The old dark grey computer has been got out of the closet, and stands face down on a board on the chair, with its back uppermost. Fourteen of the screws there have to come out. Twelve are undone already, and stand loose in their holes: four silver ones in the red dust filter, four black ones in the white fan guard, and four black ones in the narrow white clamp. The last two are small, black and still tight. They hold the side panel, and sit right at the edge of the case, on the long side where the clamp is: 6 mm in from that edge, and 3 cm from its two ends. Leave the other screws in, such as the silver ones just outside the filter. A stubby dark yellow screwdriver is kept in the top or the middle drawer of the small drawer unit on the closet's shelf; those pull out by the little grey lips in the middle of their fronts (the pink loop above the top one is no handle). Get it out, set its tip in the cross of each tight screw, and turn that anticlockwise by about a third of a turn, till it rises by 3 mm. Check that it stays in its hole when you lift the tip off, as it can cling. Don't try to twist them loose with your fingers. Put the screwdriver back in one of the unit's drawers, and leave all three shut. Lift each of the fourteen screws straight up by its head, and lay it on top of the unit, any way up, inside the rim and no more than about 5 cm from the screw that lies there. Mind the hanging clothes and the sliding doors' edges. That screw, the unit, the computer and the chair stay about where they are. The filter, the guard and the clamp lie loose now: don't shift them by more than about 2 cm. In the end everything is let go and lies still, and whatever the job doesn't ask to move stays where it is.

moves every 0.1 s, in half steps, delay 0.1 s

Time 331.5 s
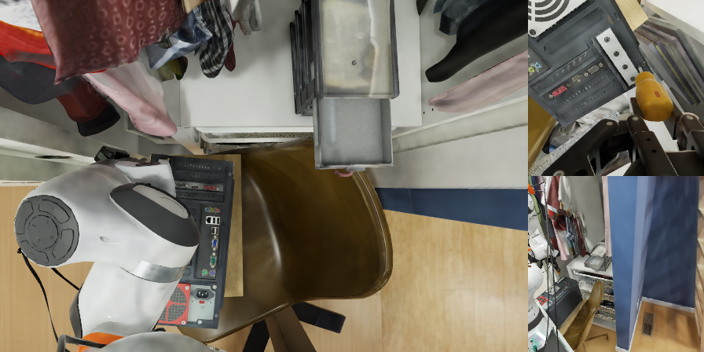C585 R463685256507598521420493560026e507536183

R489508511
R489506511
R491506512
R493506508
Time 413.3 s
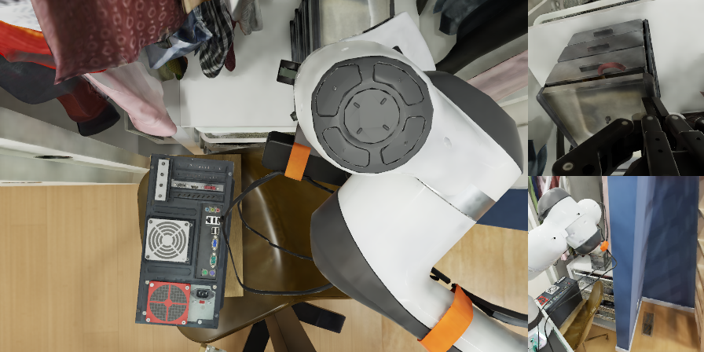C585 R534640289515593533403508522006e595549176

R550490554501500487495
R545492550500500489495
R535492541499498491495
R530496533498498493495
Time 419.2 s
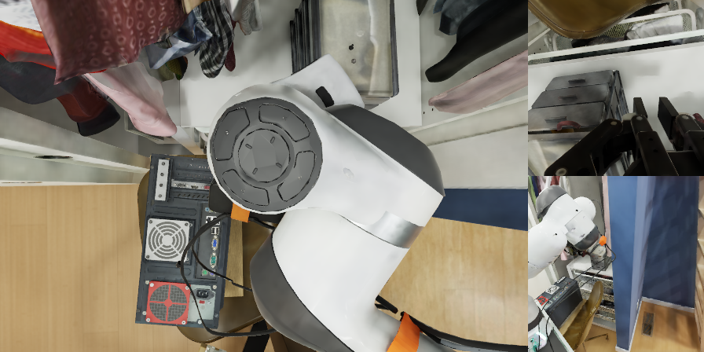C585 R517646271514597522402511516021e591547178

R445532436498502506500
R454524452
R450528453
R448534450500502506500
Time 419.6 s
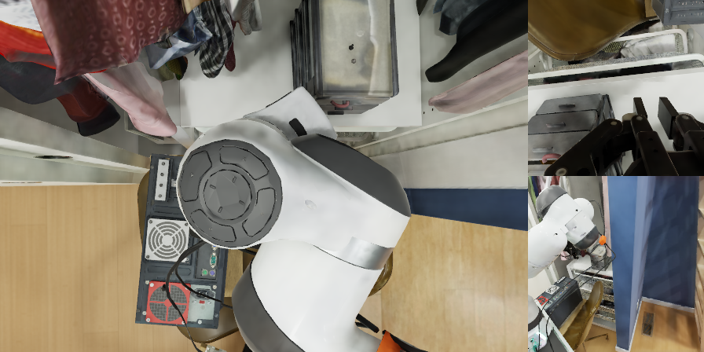C585 R511650263514597519402511515021e590547179

R441544443497502507500
R452534458499500508500
R446538458501500509500
R442540456500500511500
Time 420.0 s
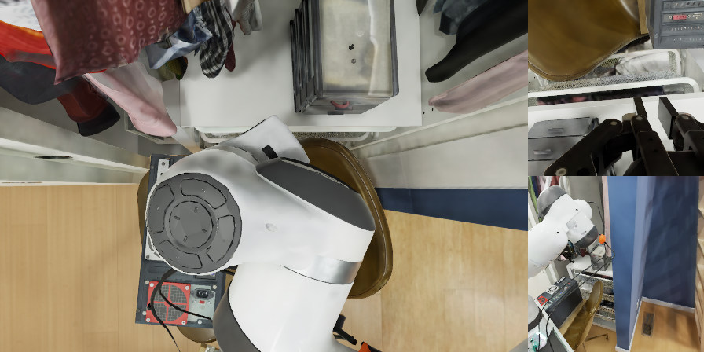C585 R505655255514598516402512514021e588548182

R432550448499500513500
R442538463501500513500
R438542461501500513500
R434544460501500513500
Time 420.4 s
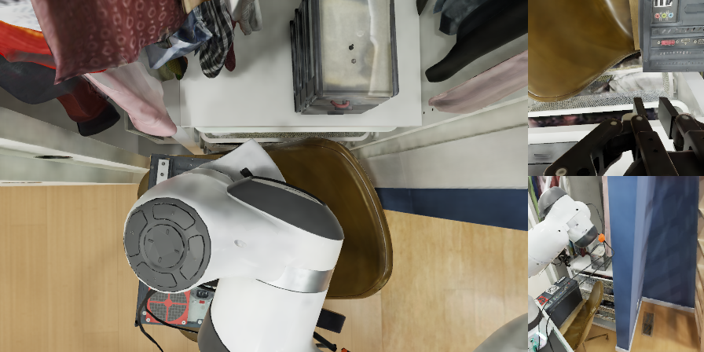C585 R499661248513598512402512514021e586549185

R426552452501498515500
R435542462501498513500
R433544462501498513500
R430548458501500515500
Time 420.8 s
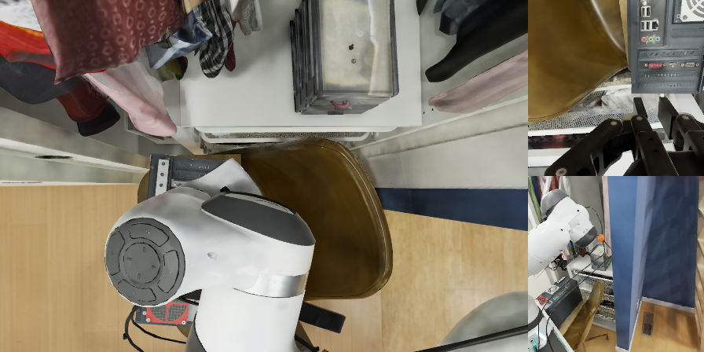C585 R493667241512599509401511513021e583551189

R422556451500498517500
R434544460501498515500
R428546458501498515500
R425548454500500517500
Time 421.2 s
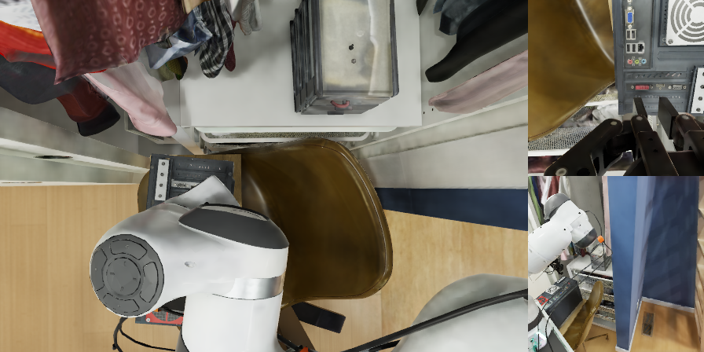C585 R487674235511599507401510512021e580555194

R418554447498500516500
R428544458501500515500
R425546456498498516500
R420548457498498516500
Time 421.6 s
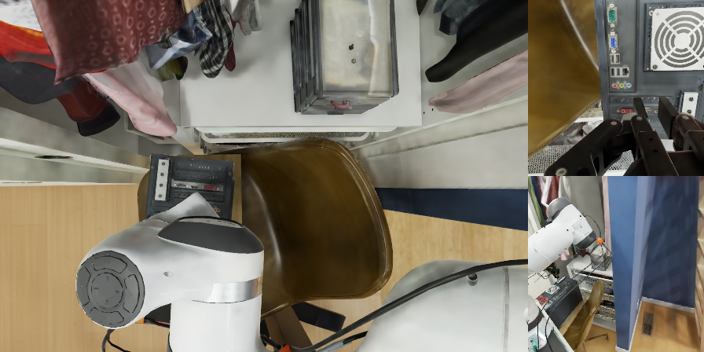C585 R480681228510599505401509511021e576559198

R414556452497498518500
R424544464498500516500
R418546462498500516500
R413548460495500518500
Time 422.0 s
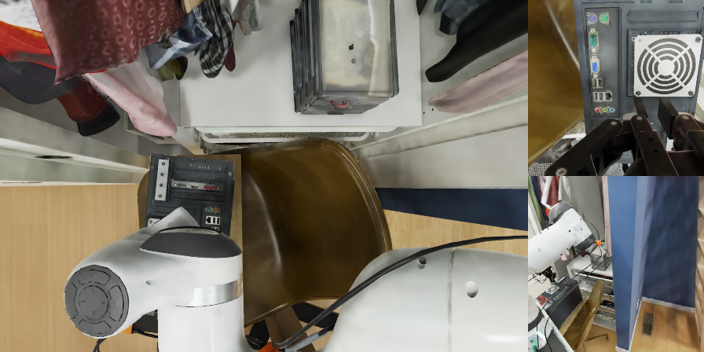C585 R474687222508600502401508510021e571564203

R407554453495500518500
R419544460498500516500
R414544461498500516500
R414542461499502515500
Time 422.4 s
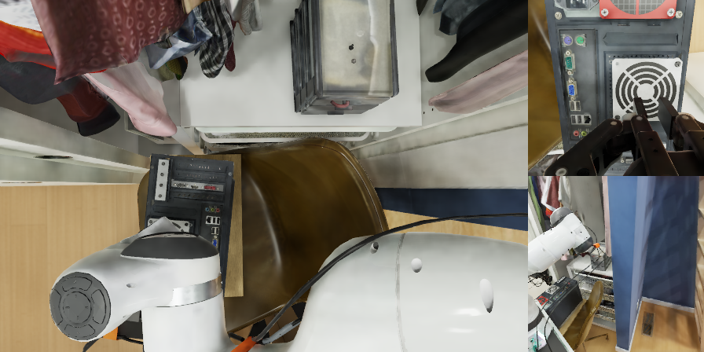C585 R467693217506600500401506509021e566569207

R416540463499502515500
R421536465499502515500
R441536475501502513500
R461536485501502513500
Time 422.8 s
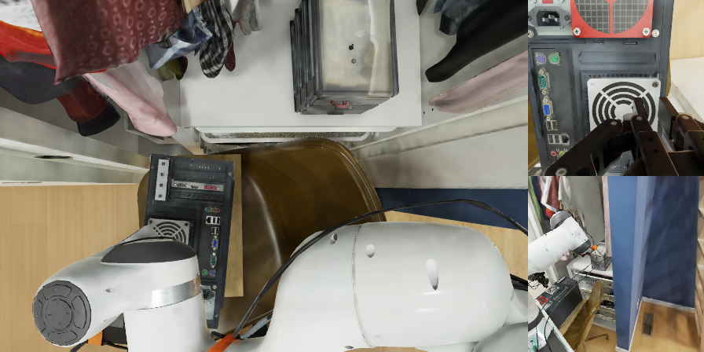C585 R460698214506600499401506509021e561574210

R474532490501502513500
R474528490499502513500
R471524487499500515500
R465520485499500515500
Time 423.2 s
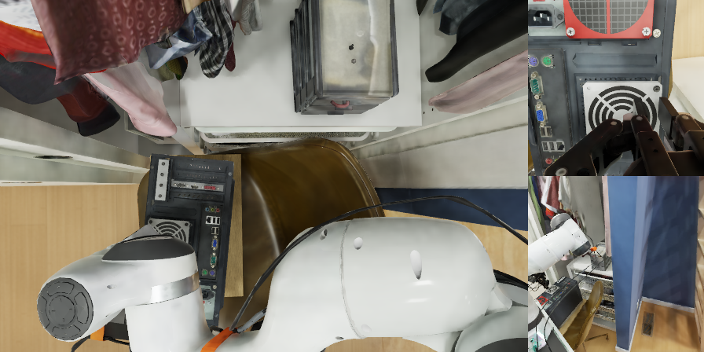C585 R461701215506600500401506509021e560576211

R464520482501500515500
R464518482501500513500
R464518482499500513500
R464518482499500513500
